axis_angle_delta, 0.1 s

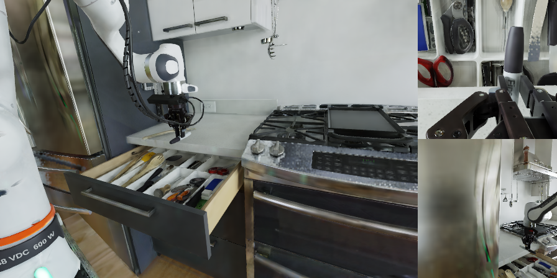R 543 144 62, 0 2 -100, -21 98 2, 22. Camera 13 -510 312, 69 64 -32, 66 -75 -8

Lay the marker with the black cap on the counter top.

position: 5.4 1.7 0.1; rotation: -0.92 0.24 0.30 1.1; gripper: 0.0
